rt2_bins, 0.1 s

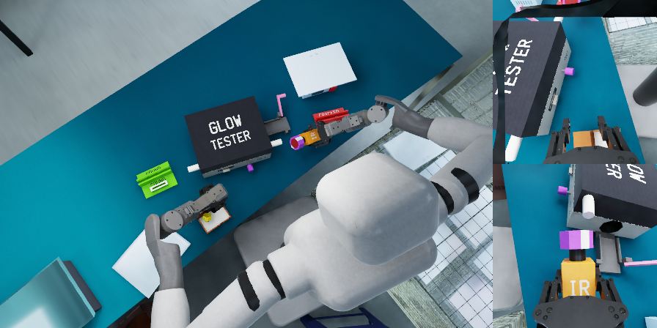R 353 -169 101, 24 76 -61, 95 -6 29, 46. L 290 219 152, 21 -68 -70, -98 -16 -14, 43. Camera 64 237 1263, 24 -12 -96, -43 -90 1

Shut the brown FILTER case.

0 133 126 128 125 131 128 149 128 129 128 130 130 128 106
